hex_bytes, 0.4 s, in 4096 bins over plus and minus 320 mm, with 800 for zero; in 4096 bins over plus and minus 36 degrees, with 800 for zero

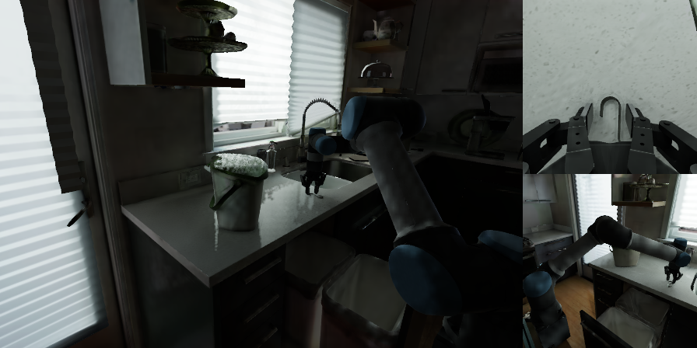R 258 455 1204, -1 100 0, 93 1 38, 38. Camera 479, 1 30 95, 100 -3 0

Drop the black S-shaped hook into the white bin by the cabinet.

8048038178008008008C4
